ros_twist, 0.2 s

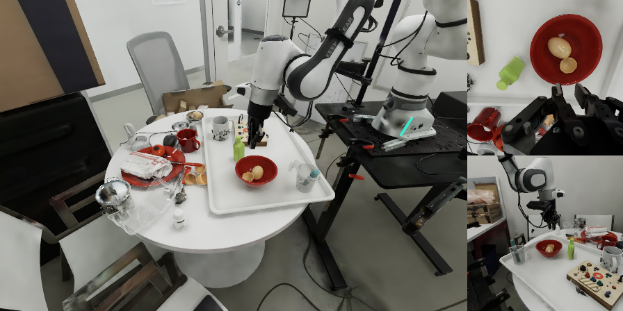R 590 95 173, 14 3 -99, -10 99 1, 22. Camera 707 723 636, -7 -77 -63, -100 9 0

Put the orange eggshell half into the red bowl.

finished: true
